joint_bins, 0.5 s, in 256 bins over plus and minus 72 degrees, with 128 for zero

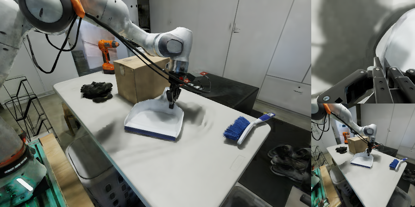R joints -1 38 -15 -84 1 106 -122, 615 -181 42, -30 -9 -95, -91 -27 31, 7. Camera 136 -591 460, 57 62 -54, 73 -69 -3

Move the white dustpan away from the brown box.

125 121 125 125 129 124 129 0
